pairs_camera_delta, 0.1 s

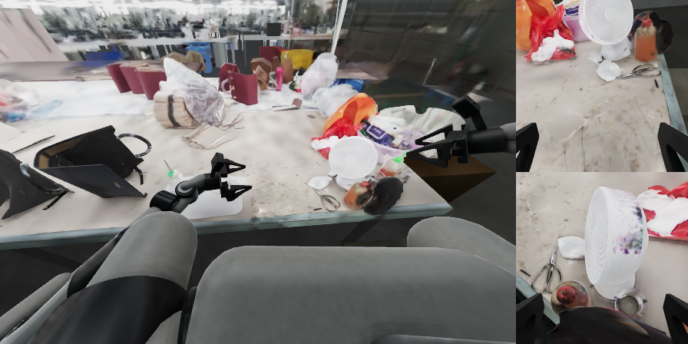R 456 -69 448, -53 1 85, 74 -48 47, 89. L -44 17 541, 95 -12 29, 28 76 -59, 89. Base. Camera 532, 0 -70 -71

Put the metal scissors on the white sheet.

R: position x=+0 y=+0 z=+0 rotation rx=-0.1 ry=+0.0 rz=+0.1 grip=-1 | L: position x=+53 y=+11 z=+8 rotation rx=-2.6 ry=+1.7 rz=+11.6 grip=+1 | base forward=+0 left=+0 turn_left=+0.0
